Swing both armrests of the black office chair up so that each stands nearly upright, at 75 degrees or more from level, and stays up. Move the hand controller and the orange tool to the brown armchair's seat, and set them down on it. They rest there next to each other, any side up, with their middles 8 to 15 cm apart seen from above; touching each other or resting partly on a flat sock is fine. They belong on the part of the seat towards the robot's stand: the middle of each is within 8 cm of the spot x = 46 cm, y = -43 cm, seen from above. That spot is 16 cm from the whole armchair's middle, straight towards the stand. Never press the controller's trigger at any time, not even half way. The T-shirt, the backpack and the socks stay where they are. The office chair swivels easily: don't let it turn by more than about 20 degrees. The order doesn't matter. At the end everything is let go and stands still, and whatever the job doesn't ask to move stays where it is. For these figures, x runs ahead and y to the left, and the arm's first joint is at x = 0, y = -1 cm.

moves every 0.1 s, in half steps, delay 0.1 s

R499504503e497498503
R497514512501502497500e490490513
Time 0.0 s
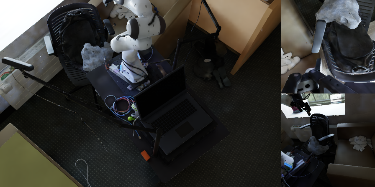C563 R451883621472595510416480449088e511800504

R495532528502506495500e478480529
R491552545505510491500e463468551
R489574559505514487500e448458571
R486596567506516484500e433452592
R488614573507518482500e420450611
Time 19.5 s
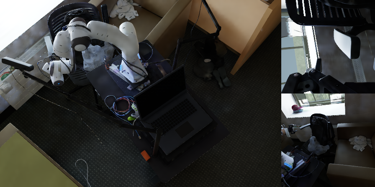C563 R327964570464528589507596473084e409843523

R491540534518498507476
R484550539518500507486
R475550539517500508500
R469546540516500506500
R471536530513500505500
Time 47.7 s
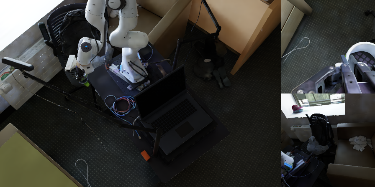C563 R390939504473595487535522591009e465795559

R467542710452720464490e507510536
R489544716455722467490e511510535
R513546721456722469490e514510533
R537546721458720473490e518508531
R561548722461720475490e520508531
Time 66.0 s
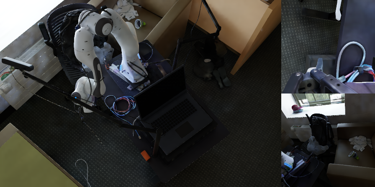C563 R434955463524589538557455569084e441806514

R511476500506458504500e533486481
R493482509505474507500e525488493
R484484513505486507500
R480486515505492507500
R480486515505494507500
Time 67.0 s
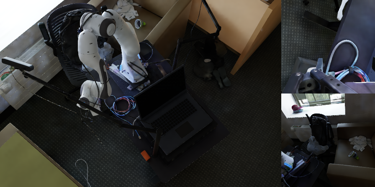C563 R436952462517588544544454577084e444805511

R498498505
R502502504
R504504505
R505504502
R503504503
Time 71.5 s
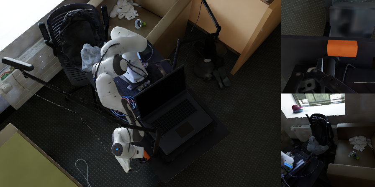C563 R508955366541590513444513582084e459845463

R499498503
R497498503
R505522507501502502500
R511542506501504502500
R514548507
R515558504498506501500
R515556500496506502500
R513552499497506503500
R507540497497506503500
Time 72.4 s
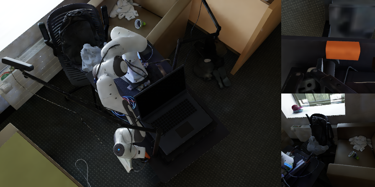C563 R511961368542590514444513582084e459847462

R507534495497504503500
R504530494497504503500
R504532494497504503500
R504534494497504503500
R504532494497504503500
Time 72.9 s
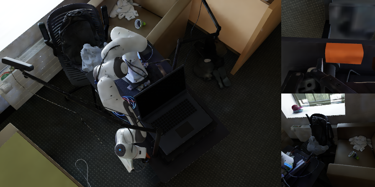C563 R513965369543589515445513582084e460849462

R503530492496504506500
R502526490496504506500
R500522491496504506500
R499520492496504506500
R496520491497504503460
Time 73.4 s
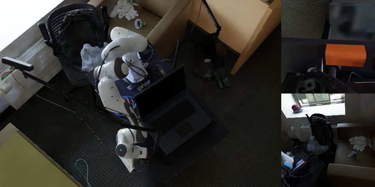C563 R514967369542589514444513582084e460850461

R496520491497506503460
R496520491497504503460
R496520491497504503460
R497518493497504503460
R498518494497504503460
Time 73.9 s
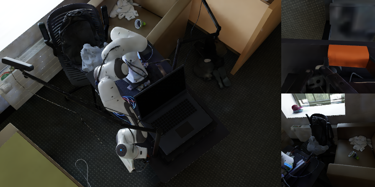C563 R514967368542590514445513583065e460850461

R498518496497502503460
R497518499
R497518499
R497518499
R498518501
R498518501
R498518501
R498518501
R498518501
R484490498
R471462497
R446434517
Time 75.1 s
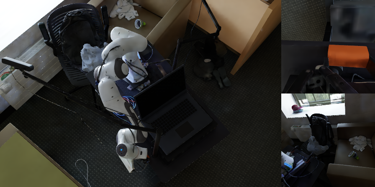C563 R513967367542590512446514583065e459848462

R425406537
R418404562503502501490
R418412583507504501490
R434430590509504500490
R440444593514512503490
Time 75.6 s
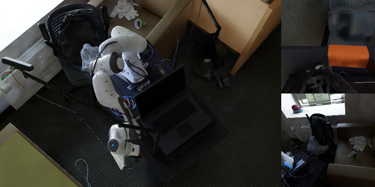C563 R498957371540591510450513586065e453840468

R445452594519520503490
R450456587519524503490
R443458586519528503490
R438460588518530505490
R435462587518530505490
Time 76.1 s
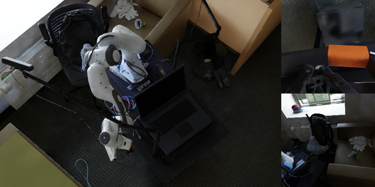C563 R488954382540591513461504592065e448831475

R433462588518530507490
R433462588518532507490
R436464584518532507490
R440464587518532505490
R441464591518532505490
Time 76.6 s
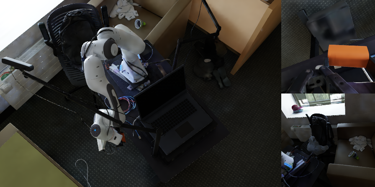C563 R474952394539591514480493598065e446823483

R446466591516530506490
R451468598518532507490
R456468600518532507490
R464470594518530507490
R468472597518530507490
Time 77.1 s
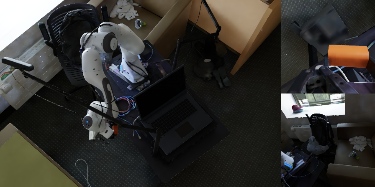C563 R461951410538591517502481598065e445816491

R471474600518532507490
R474474596518530505490
R473474599518530505490
R474476601518532505490
R477476597518530505490
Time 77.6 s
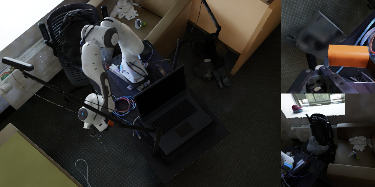C563 R454951425538590520521470593065e447810497

R478476599518532505490
R477476597518532505490
R479476592518530505490
R489476570513522505490
R495476559511518504490
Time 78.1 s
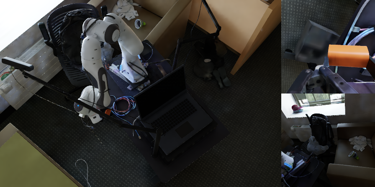C563 R447951440539589522539462584065e449806502

R499476553510516502490
R500476550509516500490
R498476546507514501490
R500476541507512501490
R503478536506510499490
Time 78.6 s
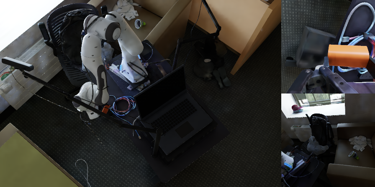C563 R444951446539589523546459579065e450804505

R505478533504510500490
R505478533504510500490
R505478533504510500490
R506478528504508500490
R508478523504506498490
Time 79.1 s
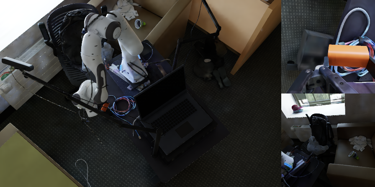C563 R443951450539589524550458576065e451803506

R510478518
R513478514
R512478512
R512478512
R512480512
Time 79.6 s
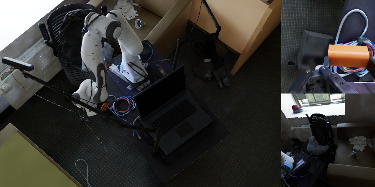C563 R443950451539589524551457574065e452802507

R508484509
R507490506
R505496502
hold
hold
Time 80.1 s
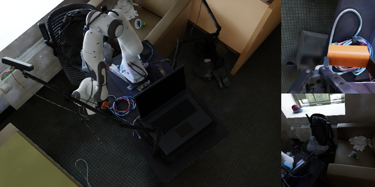C563 R444948453539589524552457574065e454800508

R498502496
R498502496
R498502496
R498502496
R500502496
R500502496
R498502496
R498502496
R493504499500502500490e496502500
R478506505501510502490e491502504
R454510515502522504490e482504510
R426516530503538507490e474504520
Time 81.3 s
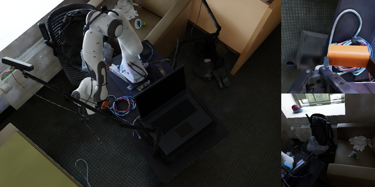C563 R443948453540589524552457573064e453800509

R396522547506554513490e466506528
R374528566507568517490e459508537
R357534588510580518490e454508546
R348538616512590519490e454510555
R342542645517600519490e454510566
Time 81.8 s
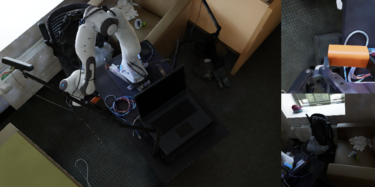C563 R419951467541591510580459543064e446801518

R344544674520610520490e457510577
R351544704522618521490e464510588
R364542735524626520490e470508596
R385542763527632517490e480508605
R431530689521594513490e490506572
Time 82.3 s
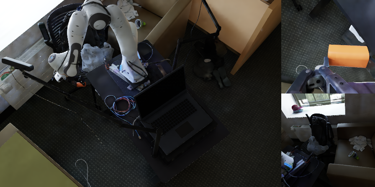C563 R389957507531595491590467470064e440803534

R453530703522596510490e496506576
R471530724524608511490e505506583
R492532778528628510490e515506600
R504524716523596508490e514506579
R533526732522600506490e523506584
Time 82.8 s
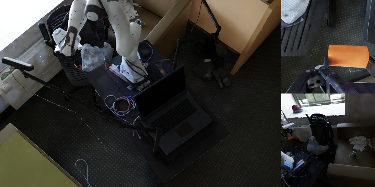C563 R382961548519597486555477420064e440804550

R560524738522612506490e533506586
R596524772525630507490e548508595
R583518702519596505490e539506570
R613518700519600503490e548506571
R636516694520610502490e556506569
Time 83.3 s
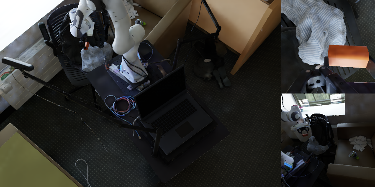C563 R397965598506599488485489402064e449805569

R678516710523624503490e571506574
R642512652518590501490e556504554
R663512639517590499490e563506551
R676508624518596501490e567506545
R706506624520608500490e578506545
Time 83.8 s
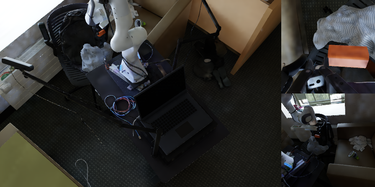C563 R425966629500600496432497427065e460806580

R732506613520608500490e587506541
R733506591518604501490e587506534
R714504562518594501490e581506526
R689502538516584502490e571504517
R657502521515572500490e559504511
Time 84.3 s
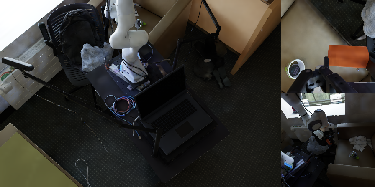C563 R473967651501600507401502490065e477807587

R627500511513560501490e546502506
R593500503511546500490e534502503
R558500499506532499490e520502502
R526500495506518499490e507500501
R506500498504510500490
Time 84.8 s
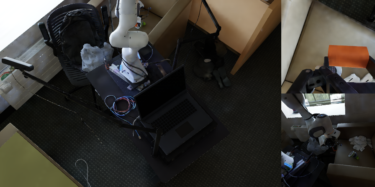C563 R493967652504599511402502518065e485808588

R497502497504504500490
R496502495
R496502495
R496502495
R496502495
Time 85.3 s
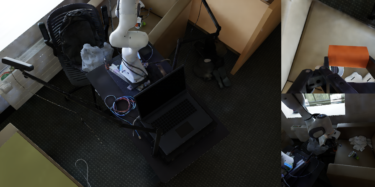C563 R493967652504599512402501520065e486808588

R498500496
hold
hold
hold
hold
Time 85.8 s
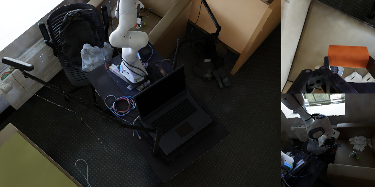C563 R492967652504599513402501520065e486808589

R506526513502500499490
R511554526504500498490
R513580536506500498490
R514576537
R516586543505500496490
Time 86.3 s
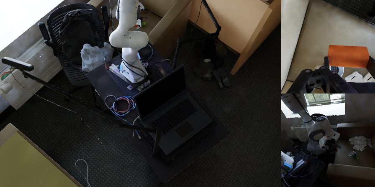C563 R493973654504599515402501521065e486813594

R517588549505500496490
R519594555507500495490
R516580547505500496490
R515584550505500496490
R516588552505500496490
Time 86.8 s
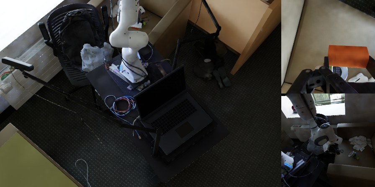C563 R495987659505598518402501521065e487826605

R518594556507500497490
R516580547507500497490
R518584547507500495490
R519588549507500495490
R521596554507498495490
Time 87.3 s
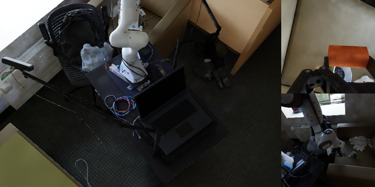C563 R497999665506597522402501521065e487840612

R516580547507498495490
R517586545507498495490
R517592545505500496490
R518596547505500496490
R519594544
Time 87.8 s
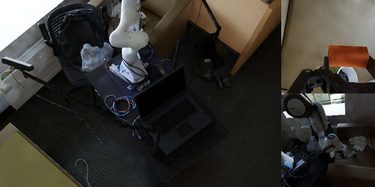C563 R499999671507597524402502521065e488853616

R517586539
R516576532
R515564529
R513552525
R510544522
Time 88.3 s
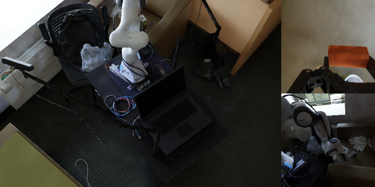C563 R501999675508596525402502521065e489867618

R508538518
R506534515
R507532510
R506532508
R507530506
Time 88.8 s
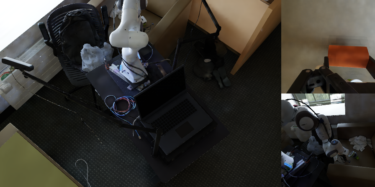C563 R501999676508596526402502521065e489872618

R507524506
R507520506
R505514507
R505512507
R505512507
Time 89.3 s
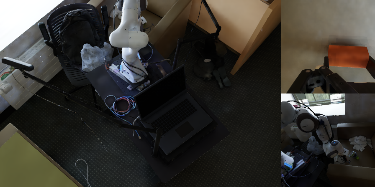C563 R501999676508596526402502521065e489874618

R506512504
R505512502
R504508500
R503504501
R503504501
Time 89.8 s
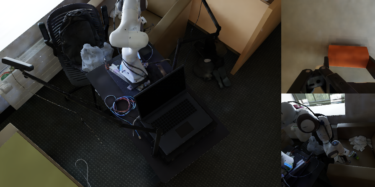C563 R501999677508596526402502521065e489875618

R502504499
hold
hold
hold
hold
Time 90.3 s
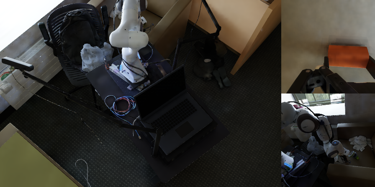C563 R502999677508596526402503522065e488875618

hold
R502500499500498500517
R502498499500498500517
R501496497500498500517
R499494498501500502511
